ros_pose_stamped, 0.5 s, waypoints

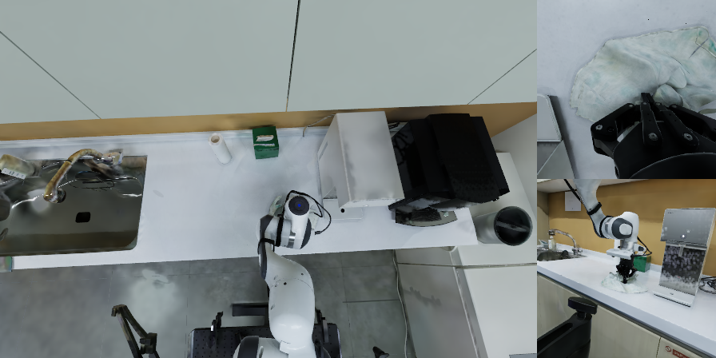R 611 -136 23, 1 -1 -100, 0 100 -1, 0. Camera 452 -28 1140, 30 -1 -95, -3 -100 0
pose: {position: {x: 0.6105, y: -0.1364, z: 0.0226}, orientation: {x: 0.001, y: 1.000, z: -0.007, w: 0.007}}
gripper: {position: 0.0000}

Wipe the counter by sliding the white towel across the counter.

pose: {position: {x: 0.5918, y: -0.1047, z: 0.0155}, orientation: {x: -0.007, y: 1.000, z: 0.002, w: -0.002}}
gripper: {position: 0.0005}
